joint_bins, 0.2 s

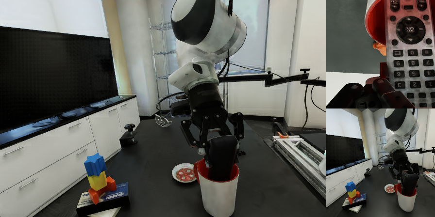R joints -13 -6 10 -153 48 122 -143, 351 114 150, -14 63 -76, -97 -23 -1, 49. Camera 400 398 357, 19 -94 -29, -98 -16 -12

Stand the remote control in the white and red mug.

128 127 128 128 129 128 127 223
